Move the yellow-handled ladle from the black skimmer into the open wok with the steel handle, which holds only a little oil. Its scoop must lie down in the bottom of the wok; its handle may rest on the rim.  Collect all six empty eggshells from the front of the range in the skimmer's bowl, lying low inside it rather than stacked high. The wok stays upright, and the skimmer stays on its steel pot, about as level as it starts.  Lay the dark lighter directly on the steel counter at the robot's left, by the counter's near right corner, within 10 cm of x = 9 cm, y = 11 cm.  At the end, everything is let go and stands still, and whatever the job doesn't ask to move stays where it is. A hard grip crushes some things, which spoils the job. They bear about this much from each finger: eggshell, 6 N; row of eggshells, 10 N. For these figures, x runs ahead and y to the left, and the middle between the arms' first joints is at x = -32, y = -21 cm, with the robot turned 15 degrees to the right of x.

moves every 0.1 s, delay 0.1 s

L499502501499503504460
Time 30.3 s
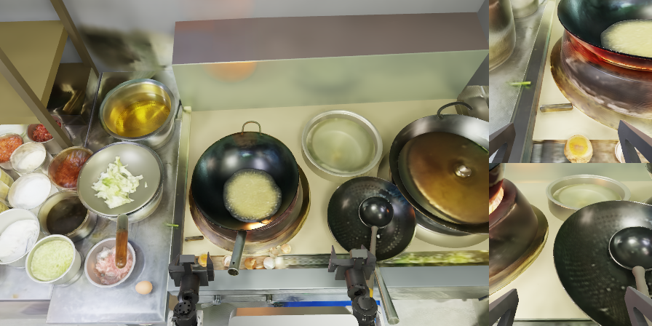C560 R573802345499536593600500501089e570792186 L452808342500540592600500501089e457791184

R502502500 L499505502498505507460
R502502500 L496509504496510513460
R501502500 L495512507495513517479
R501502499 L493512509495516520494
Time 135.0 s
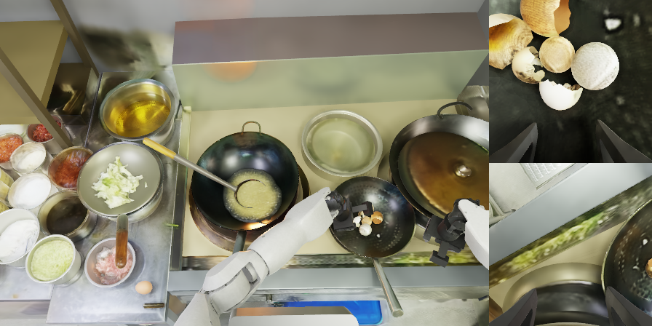C560 R640794344506600495413508549057e672708249 L587836377547588501502500400051e484770302

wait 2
L497492500
L495484500
L492469503
L485460507
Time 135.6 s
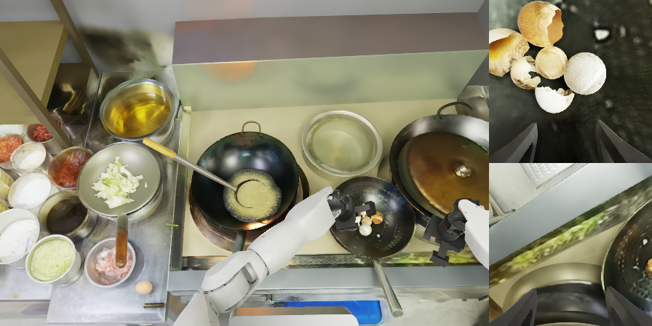C560 R640794344506600495413508549057e672708249 L588831375547588499501499400051e482770303

L481455511
L481454511
L485464509
L489475506
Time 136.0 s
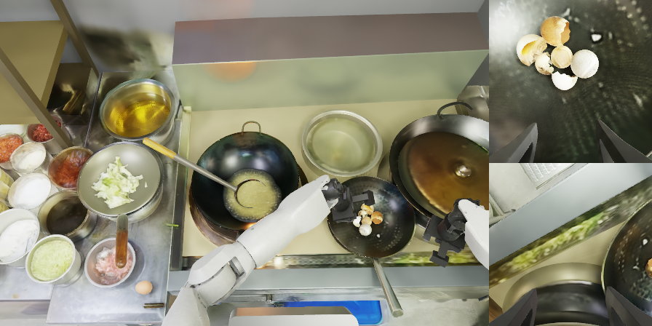C560 R640794344506600495413508549057e672708249 L582814378547588500501500400051e474767307

L494489503
L496498501
L498501499
L498502499
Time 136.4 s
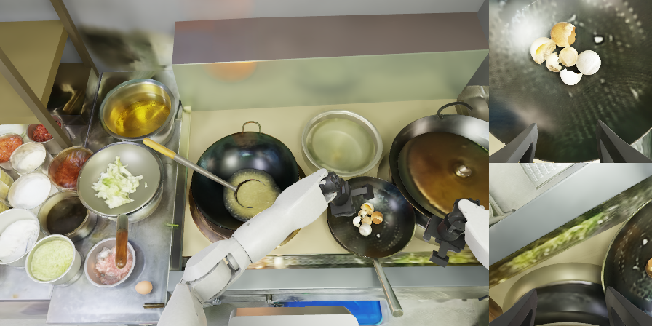C560 R640794344506600495413508549057e672708249 L580808379547588501501501400051e471765310

L498503499
L498503500
L498502500
hold
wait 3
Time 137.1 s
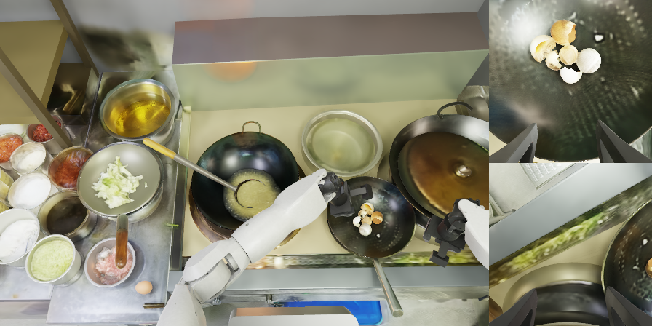C560 R640794344506600495413508549057e672708249 L580808379547588501501500400051e471766310

hold
hold
hold
hold
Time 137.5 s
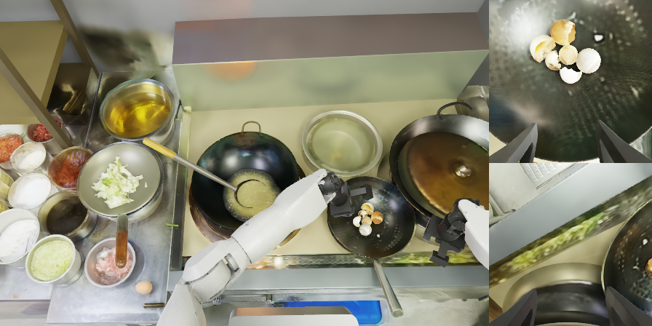C560 R640794344506600495413508549057e672708249 L580808379547588501501500400051e471766309

hold
hold
hold
hold
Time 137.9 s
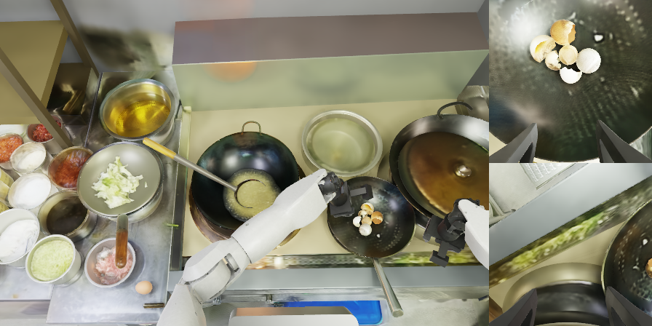C560 R640794344506600495413508549057e672708249 L580808379547588501501500400051e471766309

hold
hold
hold
hold
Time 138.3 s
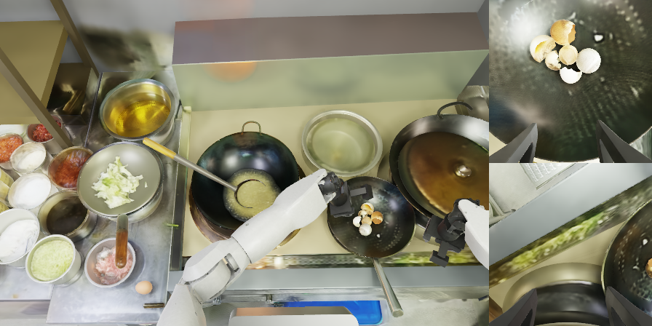C560 R640794344506600495413508549057e672708249 L580808379547588501501500400051e471766309

done
